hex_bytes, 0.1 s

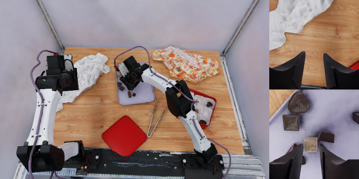R -36 942 590, -41 86 29, 57 0 82, 30. L -303 736 468, -5 77 63, 100 0 8, 32. Camera 976, -1 86 52, 100 1 0

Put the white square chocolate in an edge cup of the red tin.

800800800800800800A58800800800800800800A34
